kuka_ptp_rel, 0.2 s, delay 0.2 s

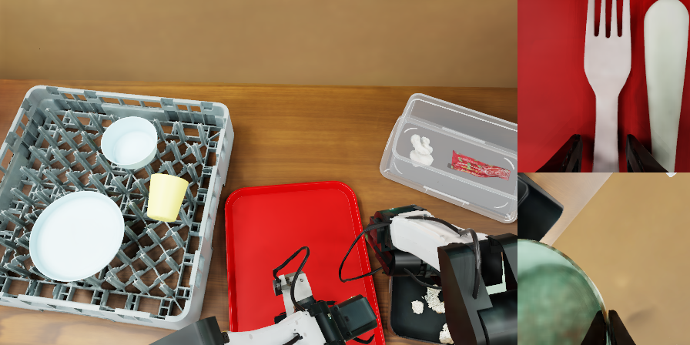R joints 12 114 57 -73 78 -2, 271 -362 132, 6 -98 -17, 68 -8 73, 4. L joints -64 109 60 -40 -15 -82, 167 -23 19, 23 8 -97, 31 -95 0, 29. Camera 65 38 891, 45 3 -89, 2 -100 -2

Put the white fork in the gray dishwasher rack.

R: GRIP(0.0)
L: PTP_REL {A1 -0.10, A2 -0.02, A3 -0.14, A4 0.53, A5 0.12, A6 0.15}
L: GRIP(0.0)
